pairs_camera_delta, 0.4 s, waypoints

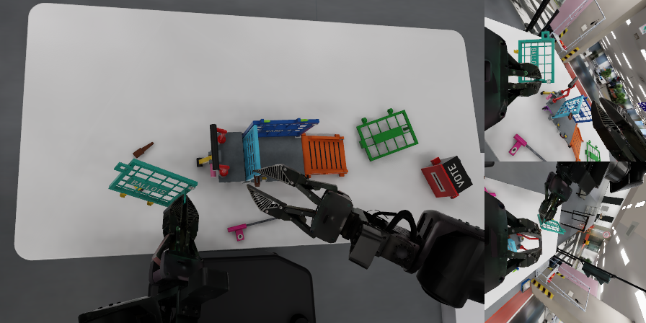R 24 33 613, -90 -40 19, 38 -91 -16, 27. L -119 78 692, -3 -81 58, 79 34 51, 4. Camera 843, 18 -16 -97

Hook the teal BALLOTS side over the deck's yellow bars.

R: position x=-13 y=+14 z=+11 rotation rx=-11.0 ry=-10.2 rz=-6.8 grip=+1 | L: position x=+45 y=+0 z=-7 rotation rx=+13.9 ry=-0.7 rz=+8.4 grip=-4
